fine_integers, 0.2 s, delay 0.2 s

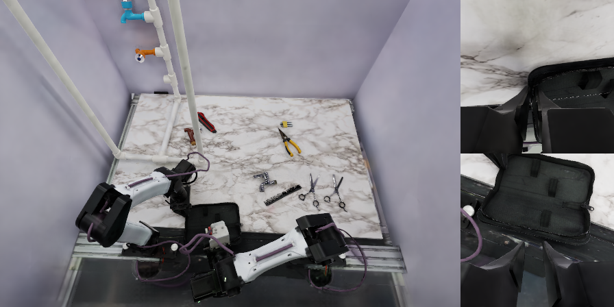R -9 53 106, 74 31 -60, 36 -93 -4, 26. L 135 191 16, 0 -11 -99, 10 -99 10, 10. Camera -182 -9 999, 52 3 -85, 4 -100 -1
-887,5332,10570,-26113,-4534,-12826,2648,13516,19114,1570,30323,1520,-69,1001

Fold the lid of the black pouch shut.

-2139,5969,8522,-25571,-5005,-13837,2636,13499,18605,1409,30053,1486,35,0
